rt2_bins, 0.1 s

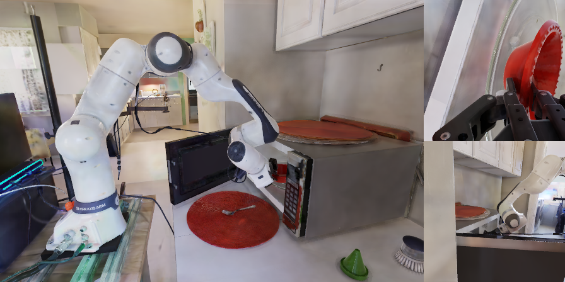R 683 162 110, 66 49 -57, 45 34 82, 18. Camera 276 -637 526, 15 95 -27, 99 -16 -2

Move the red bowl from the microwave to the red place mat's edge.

0 128 128 128 128 128 128 203
